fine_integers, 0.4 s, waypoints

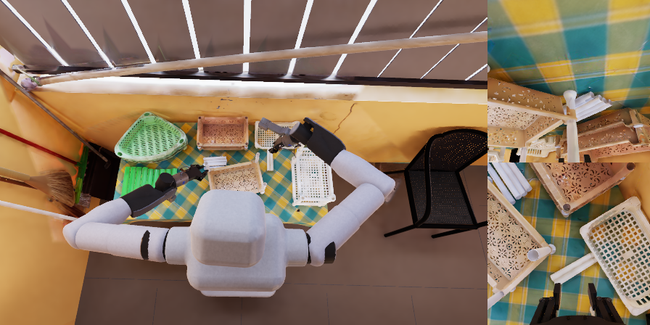R 452 -156 197, 14 29 -95, 85 -52 -3, 35. L 351 180 123, 50 -50 -71, 71 71 -1, 25. Camera 7 -9 1309, 31 -1 -95, 2 -100 1
45225,-15577,19675,-25569,-14286,-3973,3544,35097,18039,12329,9135,22083,-3875,2538

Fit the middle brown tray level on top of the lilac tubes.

51727,-11618,17456,-27911,-7481,-5135,3640,30958,22815,20610,11253,18811,-6377,2566
